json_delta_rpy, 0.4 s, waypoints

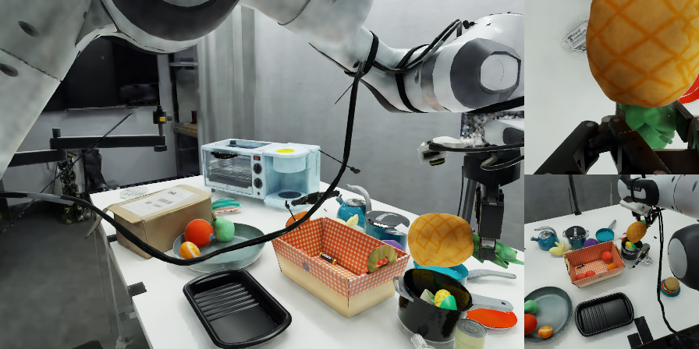R 698 -197 183, -3 -7 -100, 91 42 -5, 48. Camera 104 -407 457, 57 78 -26, 80 -60 -3

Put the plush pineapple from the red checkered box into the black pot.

{"arm": {"position": {"x": 17.0, "y": -1.5, "z": -63.9}, "rotation": {"roll": 0.9, "pitch": -0.9, "yaw": -0.2}, "grip": 0.09}}
